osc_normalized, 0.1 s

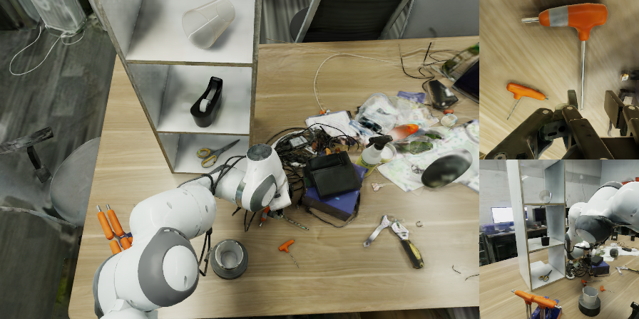R 579 -221 84, -17 -30 -94, 85 -53 2, 35. Camera 225 -68 1155, 46 1 -89, 1 -100 0

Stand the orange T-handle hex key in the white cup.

[-0.001, -0.002, 0.000, -0.005, 0.004, -0.001, 0.21]
